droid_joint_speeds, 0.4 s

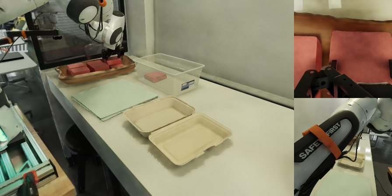R joints -7 69 45 -79 -27 152 132, 686 421 54, 11 51 -85, 98 -21 0, 78. Camera 25 -689 409, 58 68 -45, 75 -66 -5

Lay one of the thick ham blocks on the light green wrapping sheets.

[-0.06, -0.10, 0.06, -0.07, 0.02, -0.06, 0.02, 0.58]
